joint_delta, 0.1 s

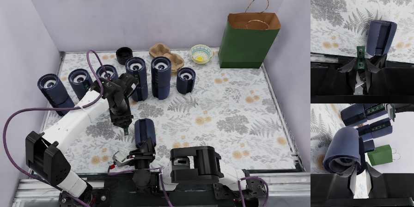R joints 87 127 50 76 82 -69, 195 44 89, 100 8 0, 2 -33 94, 18. L joints -37 91 85 -73 -8 -44, 237 127 171, 24 -1 -97, 13 -99 4, 16. Camera -178 11 952, 54 -1 -84, -6 -100 -3

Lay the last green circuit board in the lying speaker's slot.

R504509496559397504482 L500546481542493450484
